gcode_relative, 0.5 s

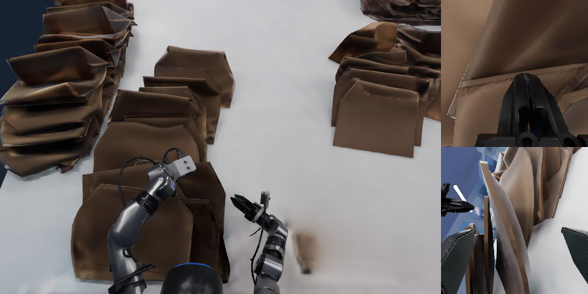R 367 -98 88, 59 80 8, 42 -22 -88, 82. L 400 107 180, 32 -13 -94, -85 -48 -23, 0. Camera 48 -31 1028, 49 -1 -87, 2 -100 2

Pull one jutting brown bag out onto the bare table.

T1 G91 G1 X1.1 Y15.6 Z-1.9 A-1.4 B-0.3 C1.5 S81.8
T2 G91 G1 X4.6 Y-0.2 Z-7.4
